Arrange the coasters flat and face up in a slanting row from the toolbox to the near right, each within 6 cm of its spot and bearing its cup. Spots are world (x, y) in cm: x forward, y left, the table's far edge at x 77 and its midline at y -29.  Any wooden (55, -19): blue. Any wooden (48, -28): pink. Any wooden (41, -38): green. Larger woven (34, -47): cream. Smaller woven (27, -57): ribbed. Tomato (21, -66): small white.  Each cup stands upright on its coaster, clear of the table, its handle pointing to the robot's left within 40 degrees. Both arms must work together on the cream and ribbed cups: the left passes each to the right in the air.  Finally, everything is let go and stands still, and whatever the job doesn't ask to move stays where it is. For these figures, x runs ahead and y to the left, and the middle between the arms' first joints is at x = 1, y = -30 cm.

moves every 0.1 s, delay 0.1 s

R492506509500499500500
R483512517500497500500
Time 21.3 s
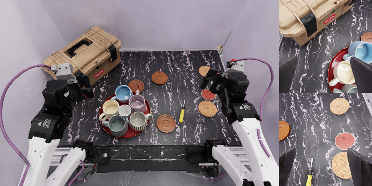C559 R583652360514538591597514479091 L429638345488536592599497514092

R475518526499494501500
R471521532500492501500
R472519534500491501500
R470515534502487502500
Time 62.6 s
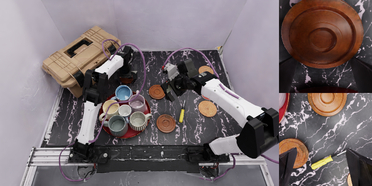C559 R538677358462582542574500568087 L473712404502596529600499498092

L503491521509502501500
L497482517508501501500
L497482513506501501500
L497484512506501501500
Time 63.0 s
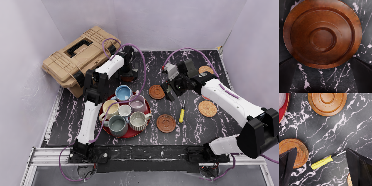C559 R538677358462582542574500568087 L474711406502595531600498498092

L499484511505502501500
L499485510505502502500
L499485510505501502500
L498487508504501502500
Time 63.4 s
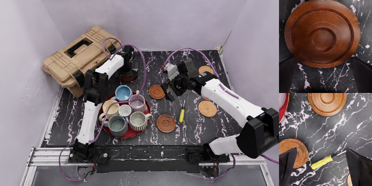C559 R538677358462582542574500568087 L474710407503594533600498497092

L498490505503501502500
L498494503
L498496500
L499497500
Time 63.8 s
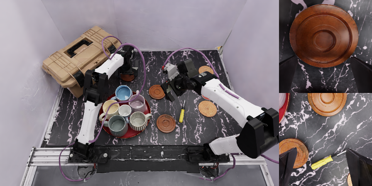C559 R538677358462582542574500568087 L473708409502594535600500496092

L500498500
L500498500
L501498500
L501498500
L501498500
L501498500
L501498500
L501498500
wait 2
L500487500
L500475500
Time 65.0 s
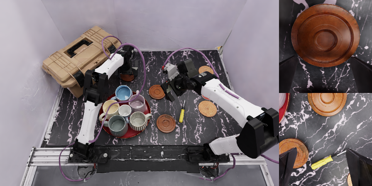C559 R538677358462582542574500568087 L473708408501594535600500496092

L501467499
L503465498501500499500
L508469489503498499500
L513472481504496499500
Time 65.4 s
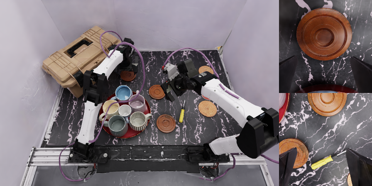C559 R538677358462582542574500568087 L474699410502593537600500496092

L520470474508494498500
L530468473513493497500
L533472476516492496500
L530474478519489495460
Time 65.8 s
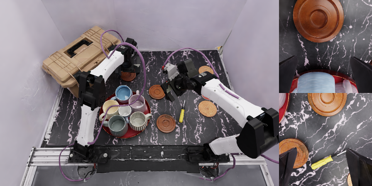C559 R538677358462582542574500568087 L480690399501590543600500498092

L525477479521487495460
L519481482519487495460
L516479480522486495473
L513477479524486495478
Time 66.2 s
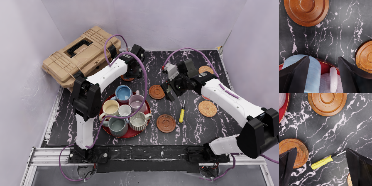C559 R538677358462582542574500568087 L487683390499583556600498504038

L507482480521486496489
R499509503499500499491 L503480479522486496500
R498518505497500498491 L498480478523485495500
R498521506497499497492 L493488480520486497500
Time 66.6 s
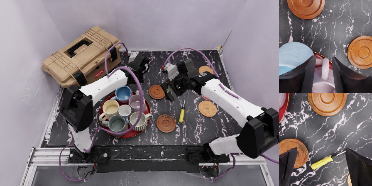C559 R537678359462583541574500568079 L488678379495571570599495512028

R498529507493498493500 L488488476520487497500
R498532508490497490500 L484488477522486497500
R497528509491496490500 L482493479519487498500
R496526509490495488500 L482496483518488498500
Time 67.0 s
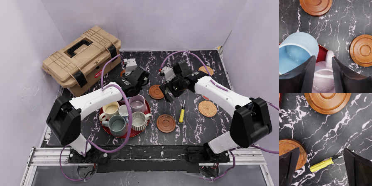C559 R537691361470590530574502568078 L484675368489558581598493519028

R496524507488493486500 L482499488518488498500
R495525508486492483500 L484512497513490499500
R496528508484492482500 L489519505510492499500
R501521501487494485500 L496515511507494498500
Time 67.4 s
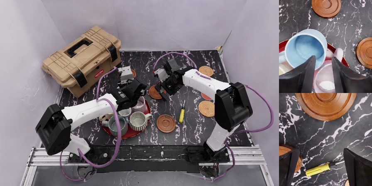C559 R535699365480596519571501571078 L480676365485550585597491523028

R501513501490495488500 L499512509505495498500
R500506502493495491500 L499511506503497500500
R496503507495495493500 L498512504501497501500
R497504504496496494500 L497514503501497502500
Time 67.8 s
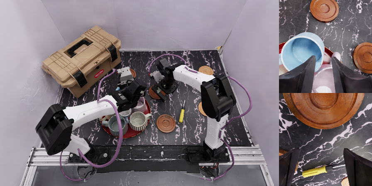C559 R534703368488599511569500572078 L481675367485546587596486523028

R498504500496497495500 L496514502500497502500
R498501500497497496500 L496513502500497502500
R496499504498497498500 L497508501
R495499505499497498500 L499502501
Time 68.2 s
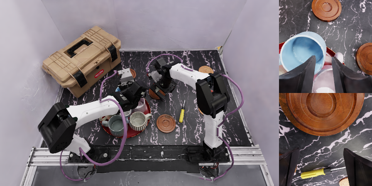C559 R533705369491599509569500573078 L480679367483546587596489525028

R495500505498497498500
R495500504498497498500
R496500502498497498500
R498500499498497498500
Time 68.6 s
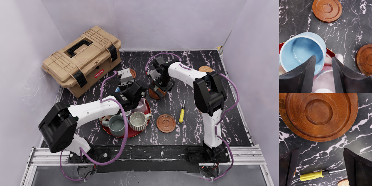C559 R532705372491599509568500573078 L480679367482545587596487526028

R499498497498497498500
R499498497499497499500
R499498497499497499500
R499498497499497499500
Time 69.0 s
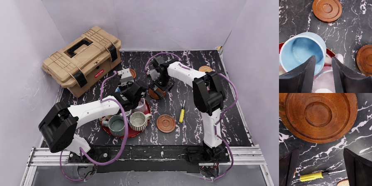C559 R532705372491599509568500573078 L480679367482545587596487526028

R500498496
R500498498
hold
hold
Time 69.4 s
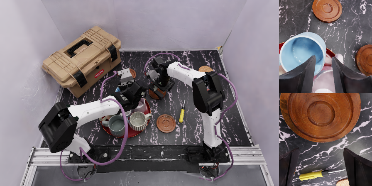C559 R531705371491599507566500575078 L480679367482545587596487526028

hold
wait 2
R503512497499501499500
R506523493
R501524497
